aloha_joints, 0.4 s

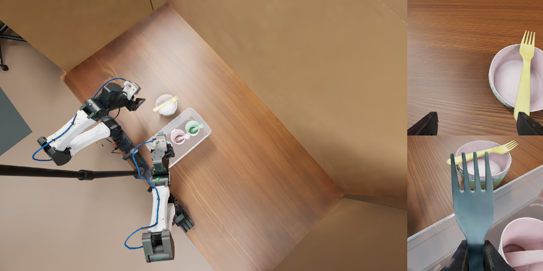R joints 57 59 25 3 0 -2, 179 23 144, 46 72 -52, 84 -54 0, 12. L joints 7 33 33 -42 1 2, 222 273 174, 73 7 -68, 11 -99 1, 60. Camera 204 -263 1168, 14 17 -98, 77 -64 0
[0.121, 0.580, 0.574, -0.732, 0.022, 0.032, 0.62, 0.991, 1.022, 0.428, 0.056, -0.008, -0.038, 0.13]

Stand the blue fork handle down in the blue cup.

[0.121, 0.580, 0.574, -0.732, 0.022, 0.032, 0.63, 1.003, 1.064, 0.312, 0.214, -0.003, -0.032, 0.00]
